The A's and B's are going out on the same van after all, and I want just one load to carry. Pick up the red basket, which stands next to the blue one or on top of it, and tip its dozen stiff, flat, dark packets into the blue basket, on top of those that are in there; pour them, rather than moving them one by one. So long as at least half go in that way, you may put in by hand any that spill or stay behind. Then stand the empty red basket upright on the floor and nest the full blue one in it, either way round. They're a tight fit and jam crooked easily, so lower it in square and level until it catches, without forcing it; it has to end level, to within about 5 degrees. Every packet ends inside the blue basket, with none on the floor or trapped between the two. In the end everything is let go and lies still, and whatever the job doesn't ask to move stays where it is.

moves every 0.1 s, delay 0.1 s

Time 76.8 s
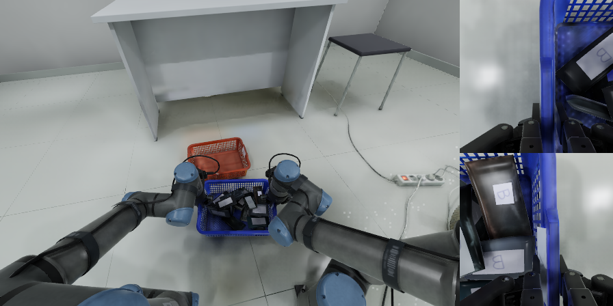C546 R538697362500598517600500500017 L456698362500598517600500500017

R494447523 L494446519500498500490
R490453538500497500490 L490453532500497500490
R488460546500497500490 L488459538501497500490
R485472556500496500490 L486472546500497500490
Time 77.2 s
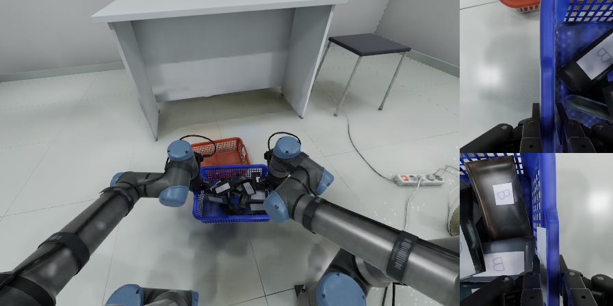C546 R535680373499598517600500503017 L453680371500598517600500503017

R484480559500496500490 L485479548500496500490
R483491563500496500490 L484491552500496500490
R482496565500496500490 L483496553500496500490
R482501566500496500490 L483501555500496500490
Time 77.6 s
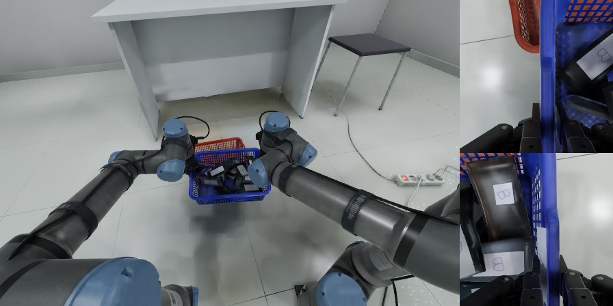C546 R528675395499599517600500507017 L447675389499599517600500508017

R482502567500495500490 L483501555500496500490
R482503567500495500490 L483502555500496500490
R482502568500495500490 L483502556500496500490
R482502566500496500490 L484502555500496500490
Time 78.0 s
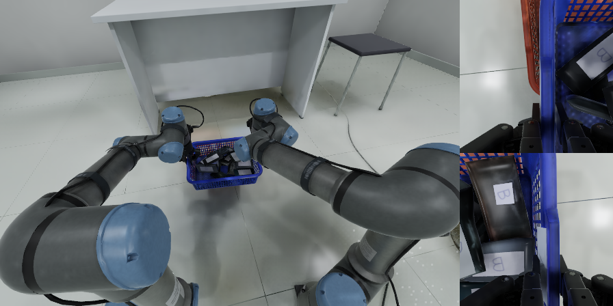C546 R521676419498599517599500513017 L440676408498599517599500513017

R482502566500496500490 L484502555500496500490
R482503562500496500490 L484502551500496500490
R483502560500496501490 L485502549500496500490
R487502545500497501490 L489502537500497500490
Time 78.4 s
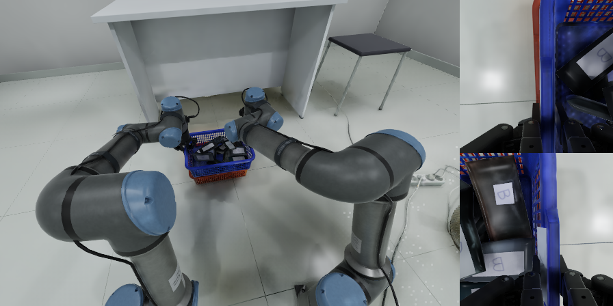C546 R513676441497599517598500518017 L433677427497599517598500518017

R490501534 L492501528
R495501516 L496501513
R497501509 L498500507
hold
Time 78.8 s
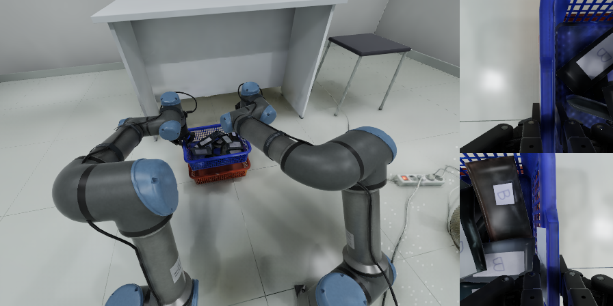C546 R511677450496599517598501519017 L431677434497599517598500520017

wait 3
L500500501
L501501501
R500504502 L501504502
R500507502 L501507503
R500512502 L501512502
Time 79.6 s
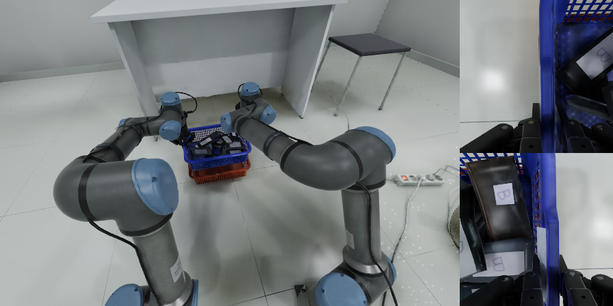C546 R511678451496598517598501519017 L431678434497599517598500519017

R500516500 L501516501
R500517500 L501518500
R500516500 L501517500
R500514499 L501514499
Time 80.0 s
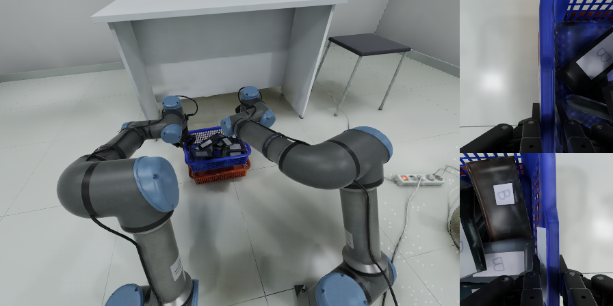C546 R511683451496598517598501519017 L431683435497599517598500519017

R500513499 L501513499
R500512499 L501513499
R500513500 L501513500
R500512499 L501512500
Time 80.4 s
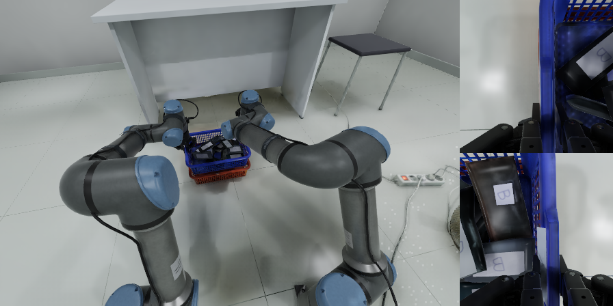C546 R511688451496598517598501519017 L431688435497599517598500519017

R500511499 L501511500
R500508499 L500508499
R500505499 L500505499
R500502499 L500502499
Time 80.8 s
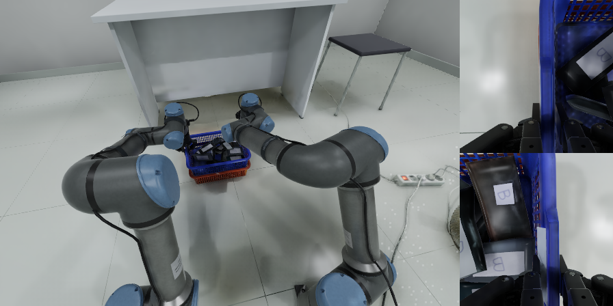C546 R511690451496598517598501519017 L431690435497599517598500519017

hold
hold
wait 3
R499500500500499500528 L500500500500499500528
R499500500500499500528 L500500500500499500528
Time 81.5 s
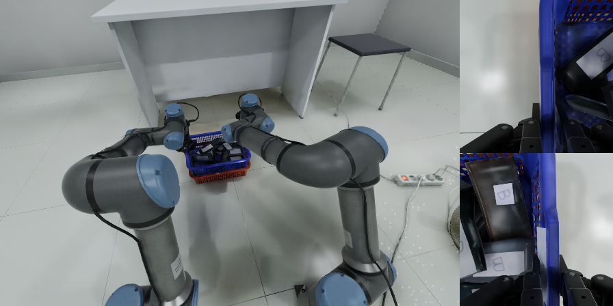C546 R511691451496598517598501519017 L431691435497599517598500519017

R499500500500499500528 L500500500500499500528
R501499500500500499520 L500500500500500500519
R501497500500500499507 L500497500500500500507
R501495500 L500495500
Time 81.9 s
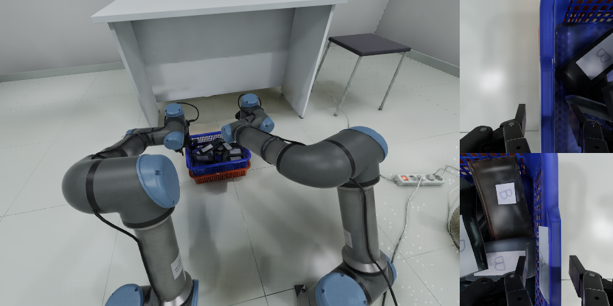C546 R511691451497599517598500520045 L431691435497599517598500520045

R500479500 L500479500
R500463500 L499463500
R506447493502501501508 L494447494503501501508
R512444487504501501508 L488443487504501501508
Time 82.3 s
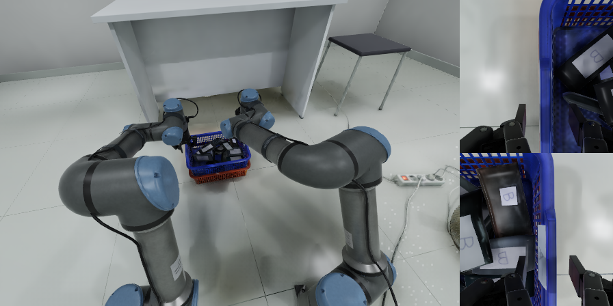C546 R511680450497599517598500520045 L431681434497599517598500520045

R522445474507502501515 L478444476507502501515
R529451467508503501508 L472450469508502501507
R534454461510503501514 L468454464510503501514
R534454461510503501508 L467454463510503501507
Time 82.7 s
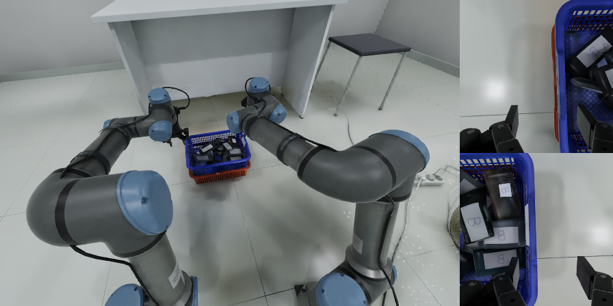C546 R520662440495596526599500517060 L422662424495596526599500517060

R534454460510503501514 L467454463510503501514
R534455460510503502508 L467454463510502501507
R531460465509503502512 L471460467509502501512
R527466470508502501506 L475465471508502501505
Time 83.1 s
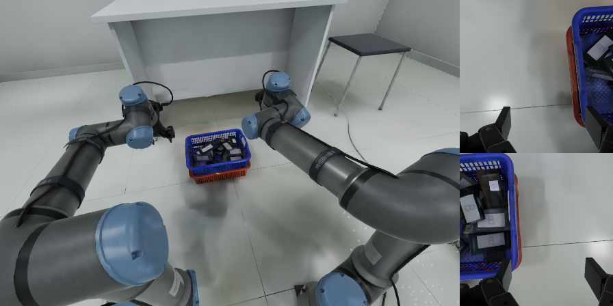C546 R533646426494592538599500514074 L411646410495592538599500514074

R516478482505502500505 L485478483505502501505
R509488491 L492487491
R502497498 L498498497
R501499499 L499498498
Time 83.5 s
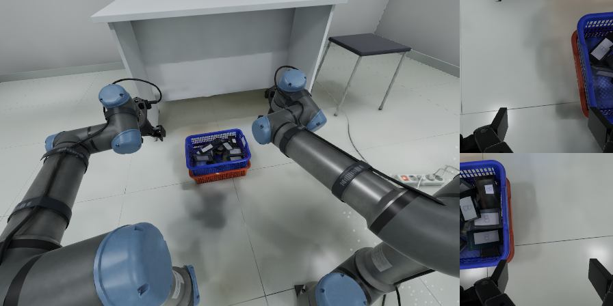C546 R537640422495591542599500512079 L407640406495591542599500512079

hold
hold
hold
hold
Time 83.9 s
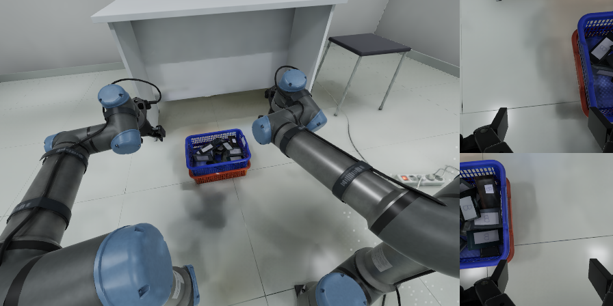C546 R537640421495591542599500512079 L407641405495591542599500512079

hold
hold
hold
hold
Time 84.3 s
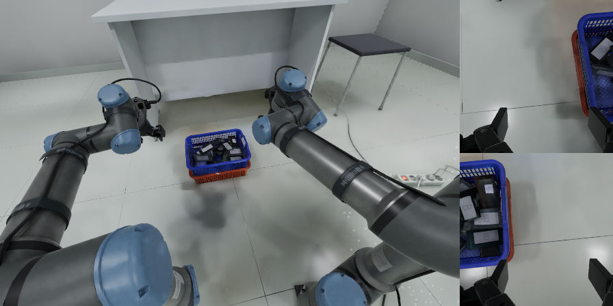C546 R537640421495591542599500512079 L407640405495591542599500512079

hold
hold
hold
hold
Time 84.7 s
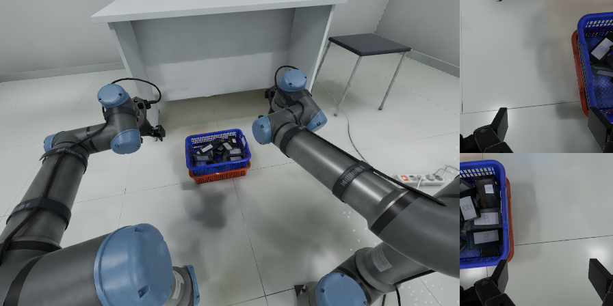C546 R537640421495591542599500512079 L407640405495591542599500512079

done
